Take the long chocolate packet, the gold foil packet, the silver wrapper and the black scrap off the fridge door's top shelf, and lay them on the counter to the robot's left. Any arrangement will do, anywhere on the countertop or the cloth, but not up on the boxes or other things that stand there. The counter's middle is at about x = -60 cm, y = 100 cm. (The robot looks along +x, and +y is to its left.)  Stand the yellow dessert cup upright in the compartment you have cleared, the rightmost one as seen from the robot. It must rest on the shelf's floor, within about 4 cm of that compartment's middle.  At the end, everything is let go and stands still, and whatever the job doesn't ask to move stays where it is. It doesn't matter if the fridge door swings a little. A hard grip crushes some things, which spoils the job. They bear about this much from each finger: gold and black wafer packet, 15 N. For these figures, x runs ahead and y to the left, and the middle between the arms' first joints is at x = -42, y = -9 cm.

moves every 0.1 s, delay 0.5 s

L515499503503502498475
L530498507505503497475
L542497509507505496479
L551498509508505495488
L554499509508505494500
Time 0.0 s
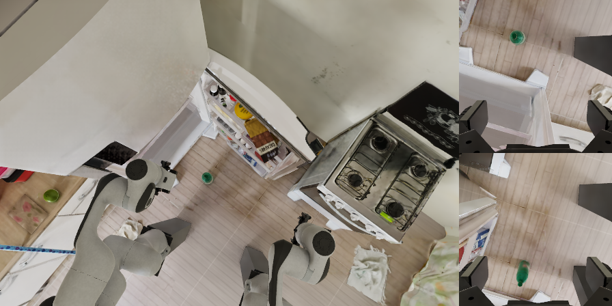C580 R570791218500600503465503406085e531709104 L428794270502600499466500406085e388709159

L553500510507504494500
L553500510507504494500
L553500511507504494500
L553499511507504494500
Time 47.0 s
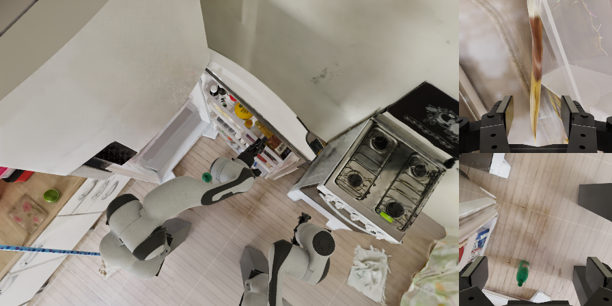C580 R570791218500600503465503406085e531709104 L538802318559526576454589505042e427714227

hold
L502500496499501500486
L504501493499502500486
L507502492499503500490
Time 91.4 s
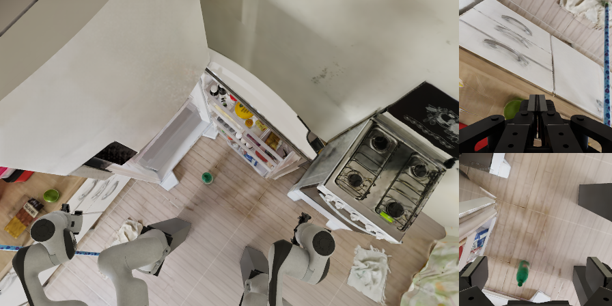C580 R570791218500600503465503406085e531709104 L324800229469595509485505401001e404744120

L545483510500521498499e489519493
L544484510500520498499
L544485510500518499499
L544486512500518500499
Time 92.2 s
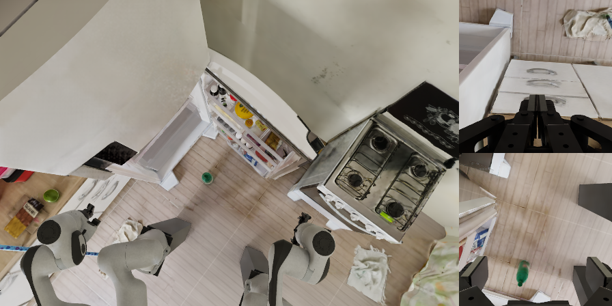C580 R570791218500600503465503406085e531709104 L353792232486598511442501418001e400756115

L542491516502515501499
L542491517502515501499
L542492518502514501499
L543492520502514501499
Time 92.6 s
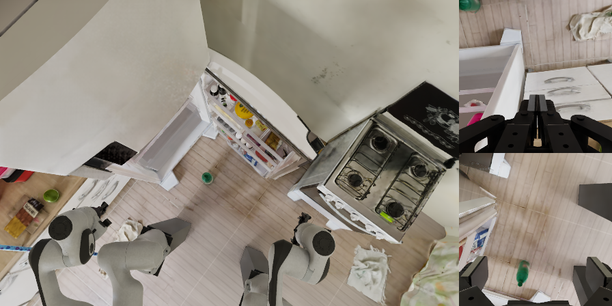C580 R570791218500600503465503406085e531709104 L368790236491599511427501431001e394757115

L543493522502513502499
L543493525503512502499
L544493528504512501499
L545493529504511501499
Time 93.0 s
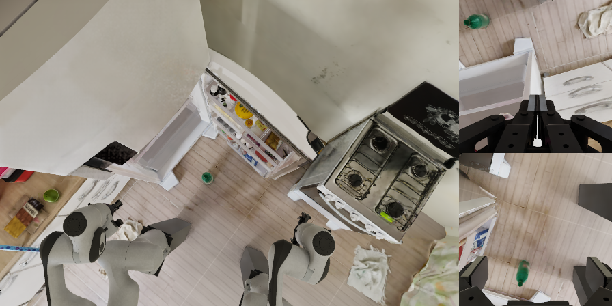C580 R570791218500600503465503406085e531709104 L381788240493599512417501444001e387756117

L545493529505510501499
L546492530505509501499
L547491531505509500499
L547491531505509500499
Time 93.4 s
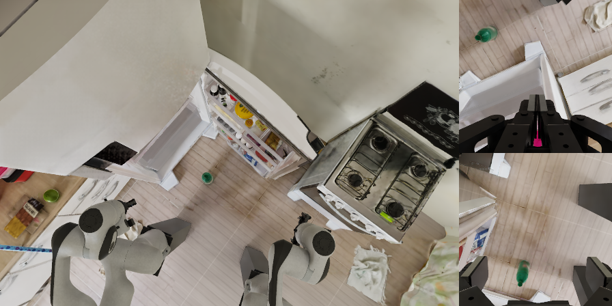C580 R570791218500600503465503406085e531709104 L395788243494599513409500459001e378752120

L548491532505508500499
L549491532505508500499
L549491532505508499499
L550492532505508499499
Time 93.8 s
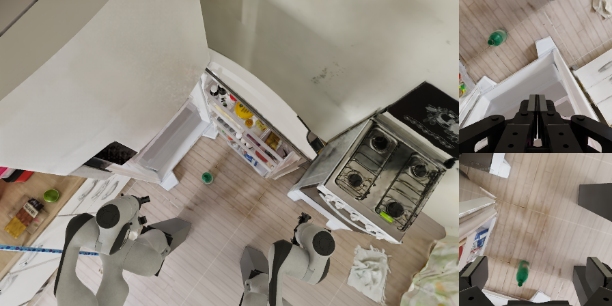C580 R570791218500600503465503406085e531709104 L408788249495599516404500472001e373744126

L551492533505507499499
L551493533505507499499
L552493533505507499499
L553493533505508499499
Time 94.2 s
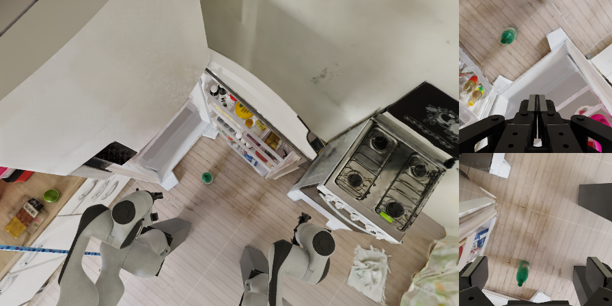C580 R570791218500600503465503406085e531709104 L420788255497598519401500484001e370734135

L554493532505508498499
L555494532505508498499
L555494532505508498499
L555494533505508498499
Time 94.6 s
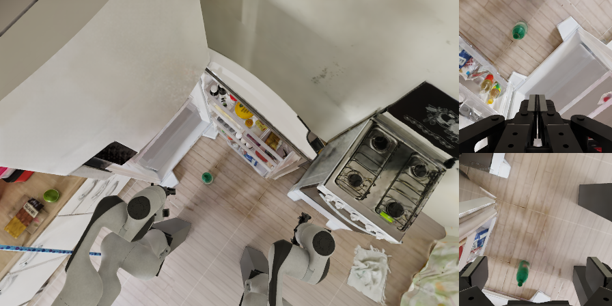C580 R570791218500600503465503406085e531709104 L433788261499597523400500495001e371724144

L555494533504509497499
L555495533504509497499
L555495533504510497499
L556495533505510497499
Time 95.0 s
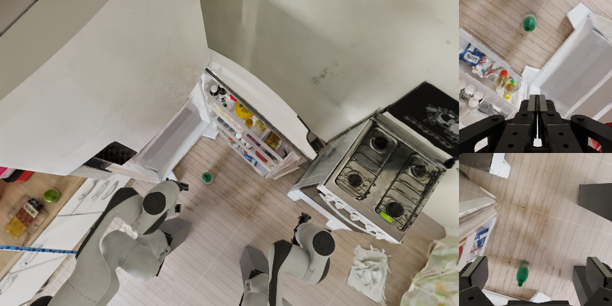C580 R570791218500600503465503406085e531709104 L446789267501597526400500505001e375715155

L556495533505510497499
L556495533505510498499
L556495533504510498499
L557496533504510498499
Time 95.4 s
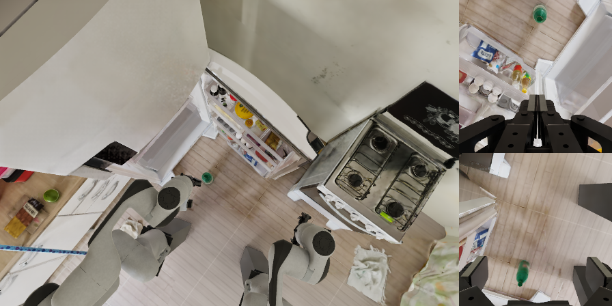C580 R570791218500600503465503406085e531709104 L460789273505596528401500515001e381708166

L557496534505510497499
L557496534505510497499
L557496534505510497499
L557496533505510497499
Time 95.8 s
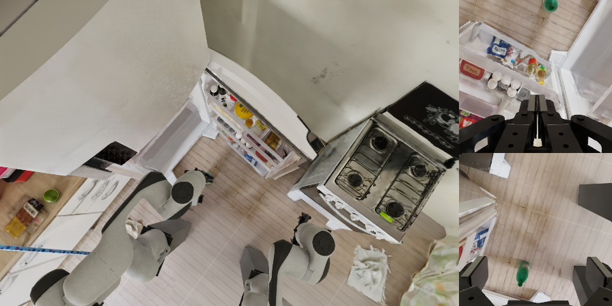C580 R570791218500600503465503406085e531709104 L473790279508595529403501525001e389704176

L557496533505510497499
L558496533505510497499
L558496533505509497499
L558496534505509497499
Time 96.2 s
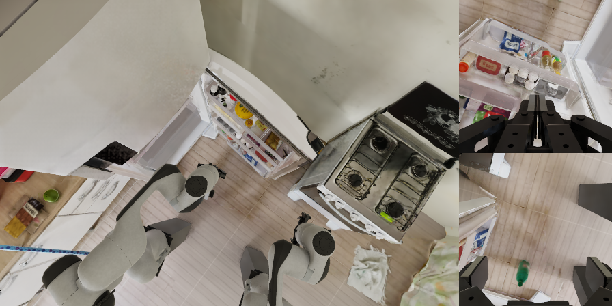C580 R570791218500600503465503406085e531709104 L487790285512595530406501535001e397701186

L559497534505509497499
L558497534505510497499
L559497534504510497499
L559497534504509497499
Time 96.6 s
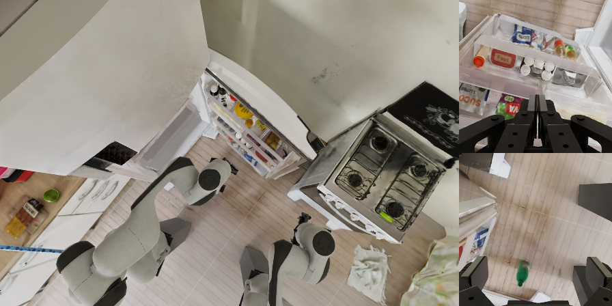C580 R570791218500600503465503406085e531709104 L500791290516594530411501545001e405701195

L560496533504509497499
L560497532504509497499
L557497530504508497499
L551497528503507497499
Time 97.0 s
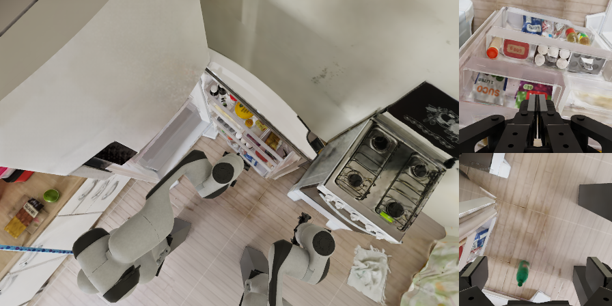C580 R570791218500600503465503406085e531709104 L514791295519594530415501553001e414703204

L544496526503505498499
L532495522503503498499
L527495520502503499499
L523494518502502499499
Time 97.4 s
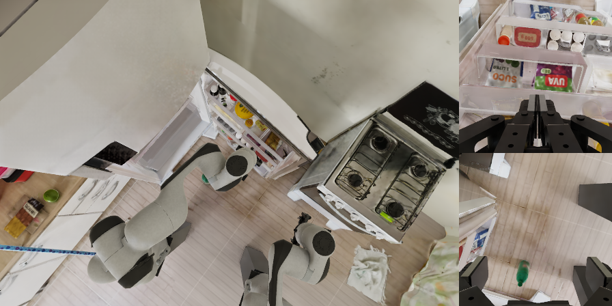C580 R570791218500600503465503406085e531709104 L528792301523593529421500561001e423706212

L522494517502502499499
L520494516502502499499
L519495515
L518495514
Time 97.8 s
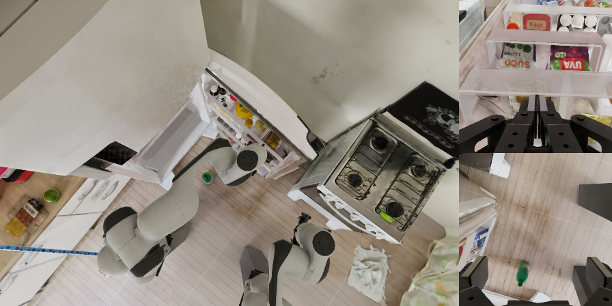C580 R570791218500600503465503406085e531709104 L537793305526592529424501565001e429710217

L517495514502501499499
L517494514
L514494513
L511494512
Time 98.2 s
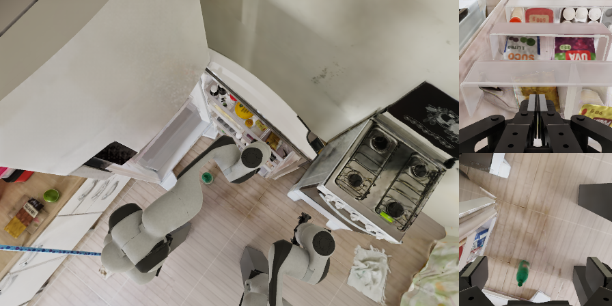C580 R570791218500600503465503406085e531709104 L541793306526592528426501567001e431712220

L508494512
L507494511
L505495510
L503497508
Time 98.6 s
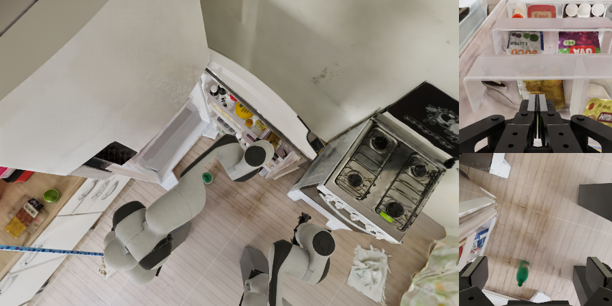C580 R570791218500600503465503406085e531709104 L544793307527592528427501568001e433713221

L500499505
L498500503
L498501501
hold
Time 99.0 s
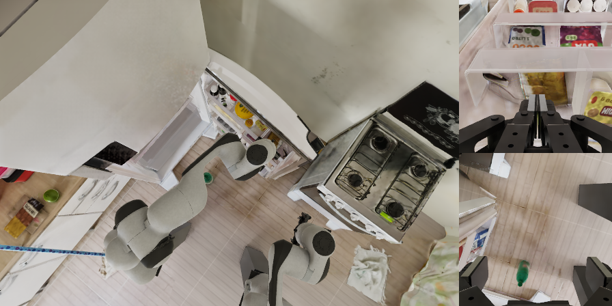C580 R570791218500600503465503406085e531709104 L546792309528592528427501568001e434714222

hold
hold
hold
hold
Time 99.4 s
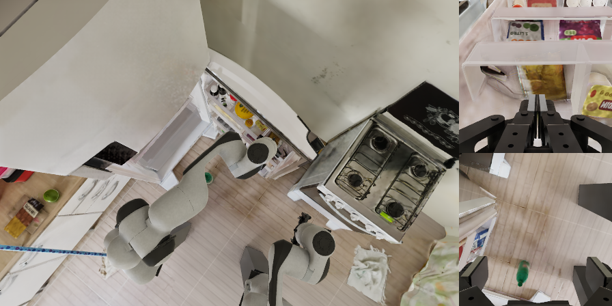C580 R570791218500600503465503406085e531709104 L547792310528592529427500568001e435715223

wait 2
L502509511505498499499
L506519522510496499499
L511527530514495499499
L516536532514496498499
L519539531513496497499
L519534528511497497499
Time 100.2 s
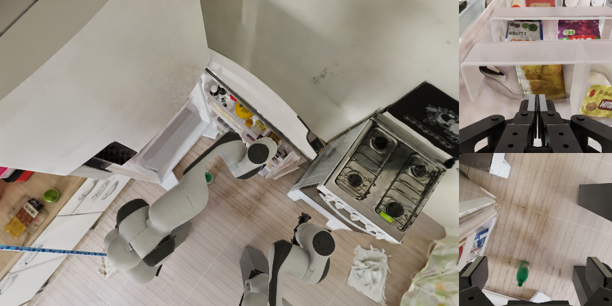C580 R570791218500600503465503406085e531709104 L546792311527591530427499568001e436716223

L519531524507499497499
L519528520505500497499
L518528518503500496499
L518529518502500496499
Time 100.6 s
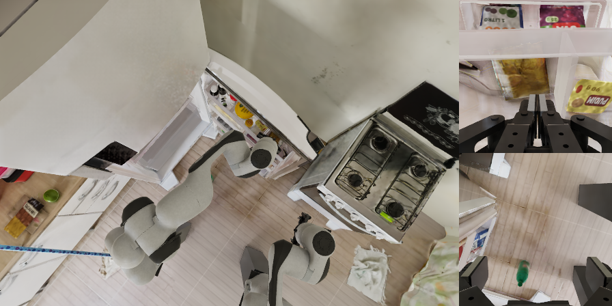C580 R570791218500600503465503406085e531709104 L547801319523587544423489563001e440719225

L515523514501500497499
L512516511501501497499
L510509508501501497499
L508506506501501497499
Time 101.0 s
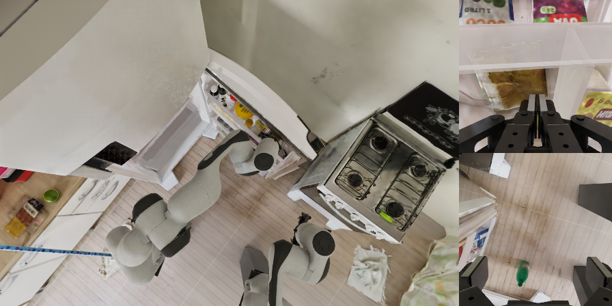C580 R570791218500600503465503406085e531709104 L550811324523584549422485561001e446725228

L507506504501500497499
L506506503501500497499
L506506502
L506506501
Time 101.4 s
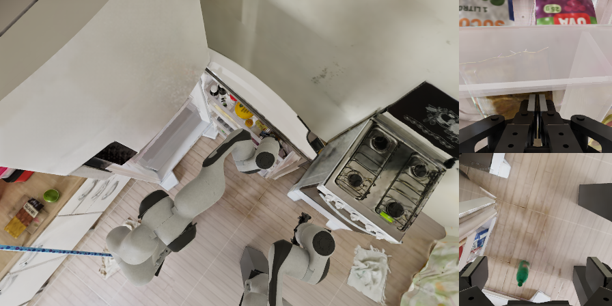C580 R570791218500600503465503406085e531709104 L552817326523584549422485561001e449729231

L509506494
L513506487
L513506487
L511506489
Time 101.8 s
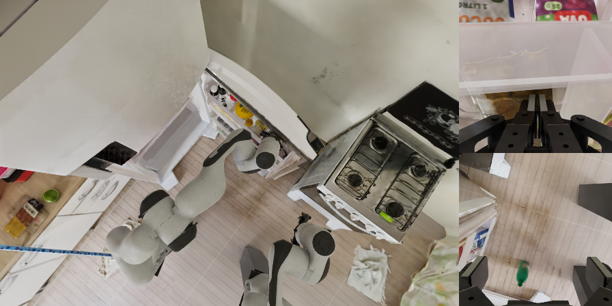C580 R570791218500600503465503406085e531709104 L553817326523584550422485561001e449729231

L506502495
L503498499
L501495501
L501491501
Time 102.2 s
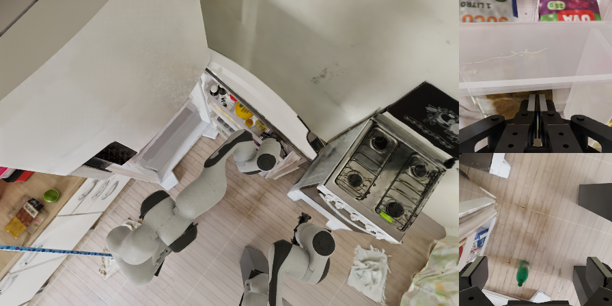C580 R570791218500600503465503406085e531709104 L555817324523583550422485561001e450729230

L502491498498501499540
L502493495495502500540
L502495492493502501540
L503497490491503501540
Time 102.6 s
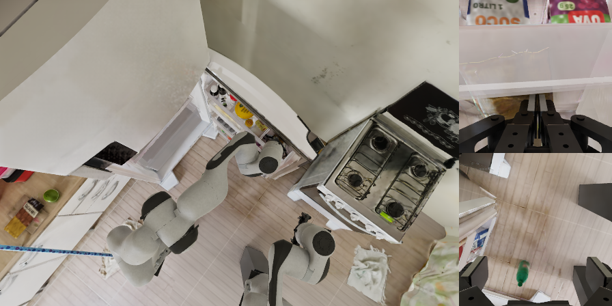C580 R570791218500600503465503406085e531709104 L556816323524583550422485561001e450729229

L503498490490504501540
L503498490489504501540
L501498493492503500540
L501498496494503500532
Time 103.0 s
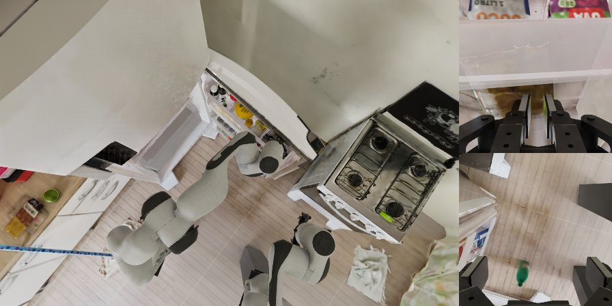C580 R570791218500600503465503406085e531709104 L557815322524584549422486561022e450729229

L501499498496502499523
L501499498496502499515
L501499499496502499506
L501499499496502499500
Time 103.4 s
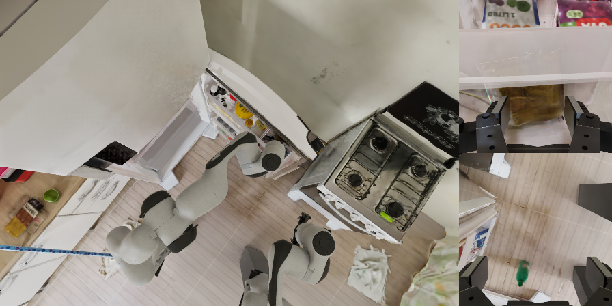C580 R570791218500600503465503406085e531709104 L558815319523587543424489564056e450729230

L500499500497502499500
hold
hold
hold
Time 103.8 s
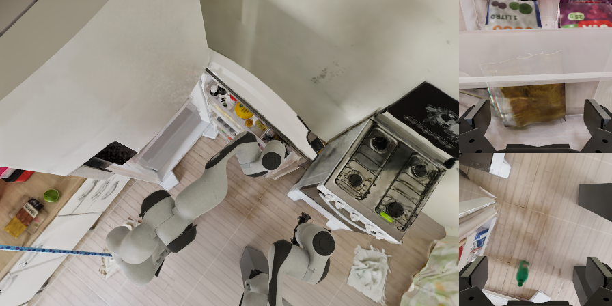C580 R570791218500600503465503406085e531709104 L558815319523588541424490564080e449729231

hold
hold
hold
hold
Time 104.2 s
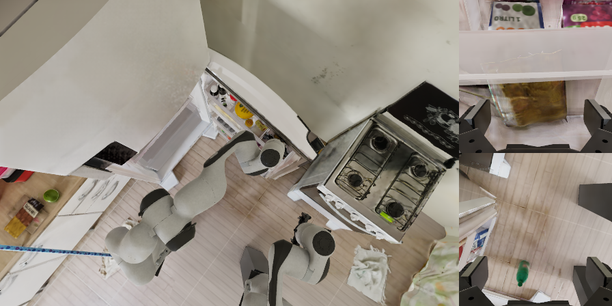C580 R570791218500600503465503406085e531709104 L558815319525589539425492566080e448729232

hold
L504501504504493497500
L509502507507486494500
L511506509508484493500
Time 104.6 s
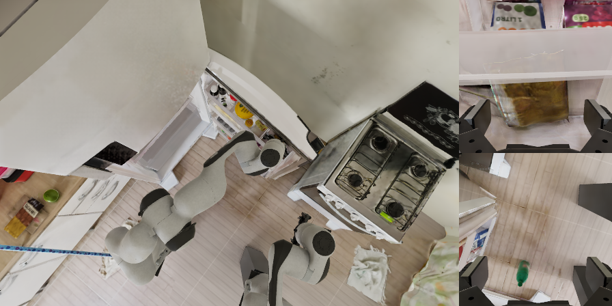C580 R570791218500600503465503406085e531709104 L558815319525589538425492566080e449729231

L515509508509486492500
L514516507507491494500
L512521508506495495500
L509516509505497496500
L507509509505498497500
L506503507505499497500
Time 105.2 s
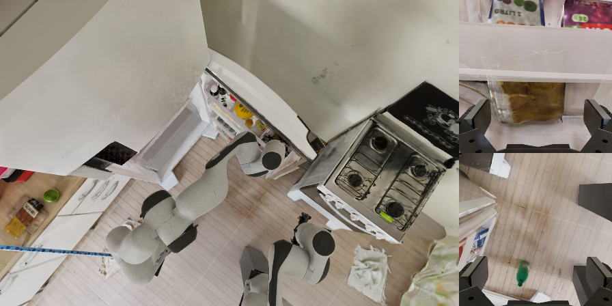C580 R570791218500600503465503406085e531709104 L559816319523587544417493556080e451730230

L505502505504499498500
L505503504504499498500
L505503504504499498500
L504503503503499498460
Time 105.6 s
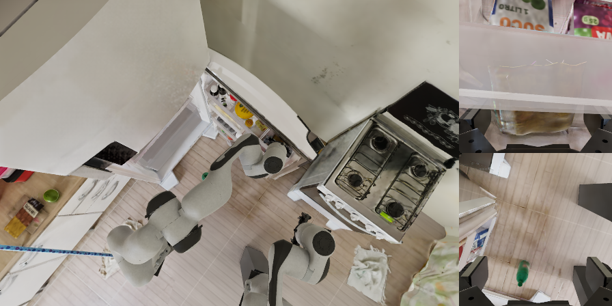C580 R570791218500600503465503406085e531709104 L560820320523585547415494552080e453732230

L503503502502500499460
L501504501501500500460
L498505502500500501460
L496507501499500501460
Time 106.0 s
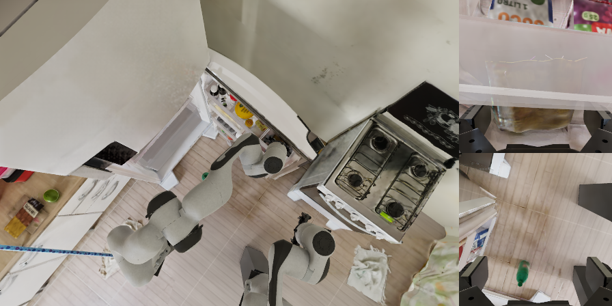C580 R570791218500600503465503406085e531709104 L561820321523584549415494552080e454733230

L496507501499500501460
L496507500499500501460
L496507500499500501460
L496507500
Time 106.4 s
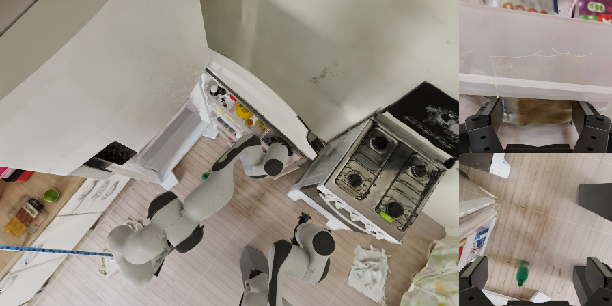C580 R570791218500600503465503406085e531709104 L563819321525583551415494552057e455733229

L496507500
L496507500
L496507500
L496503500500500500490
